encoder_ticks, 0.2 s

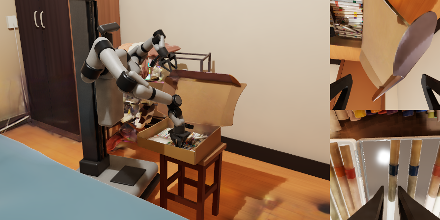R joints -58 25 -80 -85 30 58 -30, 421 -90 21, -1 3 -100, 95 -30 -2, 18. L joints 51 83 117 -136 26 -67 -92, 279 236 358, 57 -3 -82, 4 100 -1, 89. Camera 894 -1666 829, -31 89 -34, 94 33 0
1384,2336,1132,1085,2388,2710,1708,18,2633,2998,3379,497,2342,1290,1001,89

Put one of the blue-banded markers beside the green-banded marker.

1386,2338,1134,1083,2385,2704,1716,19,2633,2998,3379,497,2342,1290,1001,89
